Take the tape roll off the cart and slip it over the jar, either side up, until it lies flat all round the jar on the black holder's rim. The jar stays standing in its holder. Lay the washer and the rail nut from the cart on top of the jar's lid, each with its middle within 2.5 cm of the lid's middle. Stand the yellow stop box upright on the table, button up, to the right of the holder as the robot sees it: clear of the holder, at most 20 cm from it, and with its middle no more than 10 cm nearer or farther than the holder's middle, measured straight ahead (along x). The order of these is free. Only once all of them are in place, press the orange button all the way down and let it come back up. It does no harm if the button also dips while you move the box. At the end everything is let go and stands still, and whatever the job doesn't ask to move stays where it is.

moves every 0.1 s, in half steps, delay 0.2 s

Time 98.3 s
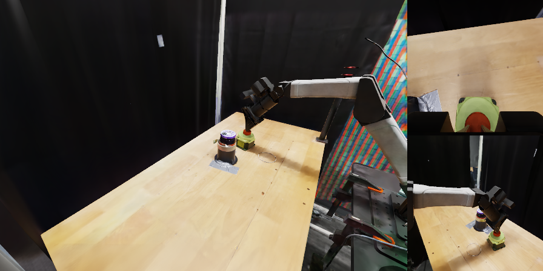C530 R557602433455577546571500570016

R509520492495500496500
R509520492495500496500
R509520492495500496500
R509520492495500496500
R509498492495500496514
R509476492495500496514
R514452488495500496508
R519430487
R530430472
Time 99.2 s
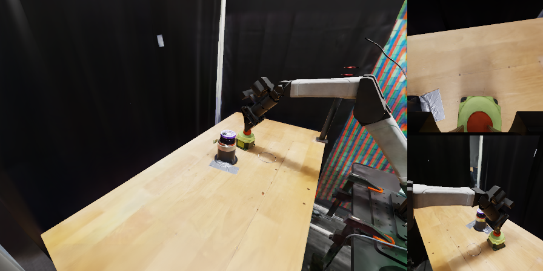C530 R557599432455577545571501570031

R540436458495500496500
R551438445495500494500
R556418436
R553398437
R551392438505500506500
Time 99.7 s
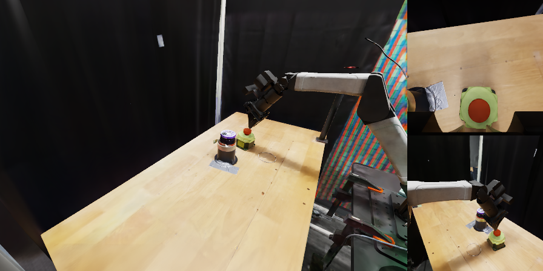C530 R562594427458581542571500570031

R546402441505500506500
R544418439
R534444452
R522462463
R514474475
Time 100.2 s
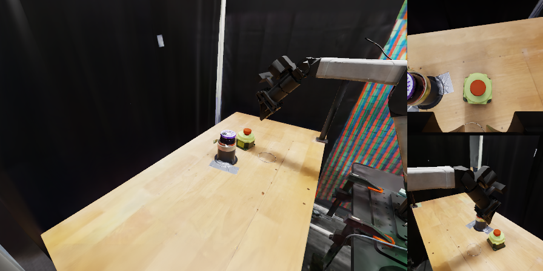C530 R570580419456578544571500570031

R513478479
R513478479
R512476481
R510474482
R506476489
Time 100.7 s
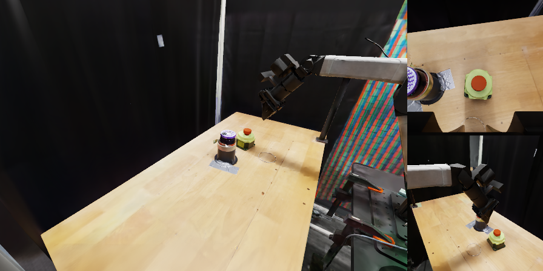C530 R571580417457579543571500571031

R502484494
R500496500
hold
R499506502
R499504502
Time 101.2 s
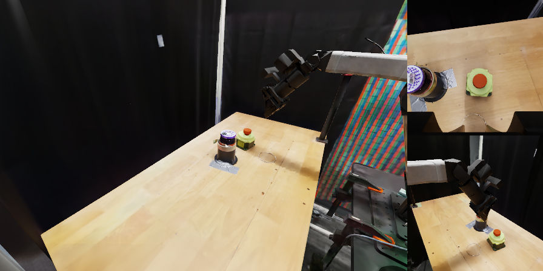C530 R571576416456578544571500570031

R499504502
R499504502
R499504502
R499504502
R499504502
